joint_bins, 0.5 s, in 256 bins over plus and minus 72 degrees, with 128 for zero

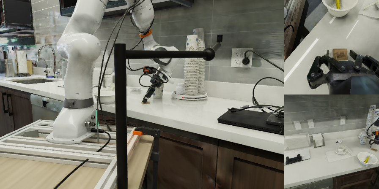R joints -40 21 3 -127 26 123 29, 400 -199 13, -6 53 -85, 99 10 -1, 81. Camera -797 -399 283, 97 17 -19, 18 -98 0

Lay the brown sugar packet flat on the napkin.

128 128 128 128 128 128 128 194
